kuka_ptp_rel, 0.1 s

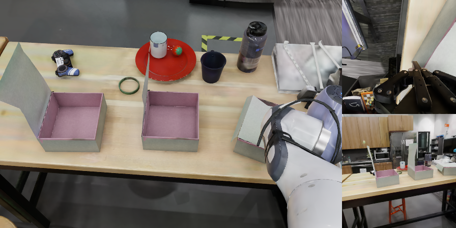R joints -39 -22 -8 -142 -1 121 61, 291 -309 86, 2 2 -100, 96 -29 1, 0. Camera 5 175 941, 55 -19 -81, -32 -95 0

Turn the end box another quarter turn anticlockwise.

PTP_REL {A1 0.01, A2 2.30, A3 -0.71, A4 2.37, A5 0.35, A6 -0.24, A7 -0.84}
